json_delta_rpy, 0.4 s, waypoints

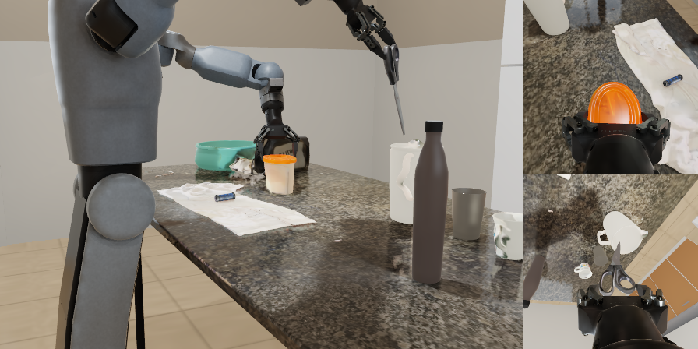R 552 -304 392, 49 -41 -77, 83 50 26, 74. L 529 160 94, -15 -51 -84, -96 27 0, 97. Camera -231 -1257 331, 44 88 -17, 90 -44 0

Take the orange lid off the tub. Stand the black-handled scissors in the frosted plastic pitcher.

{"right": {"position": {"x": 33.5, "y": 30.1, "z": 1.7}, "rotation": {"roll": -10.2, "pitch": -1.0, "yaw": 3.6}, "grip": 0.32}, "left": {"position": {"x": 0.0, "y": -1.3, "z": -1.9}, "rotation": {"roll": 0.1, "pitch": -0.1, "yaw": 0.0}, "grip": 0.76}}
